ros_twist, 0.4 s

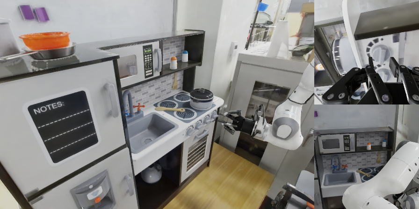R 570 -301 -53, 98 20 3, 0 19 -98, 37. Camera 238 455 458, 65 -58 -49, -68 -74 -3

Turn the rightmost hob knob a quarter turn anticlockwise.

twist: {linear: {x: 0.014, y: 0.003, z: 0.001}, angular: {x: 0.00, y: 0.00, z: 0.00}}
gripper: {position: 0.036}
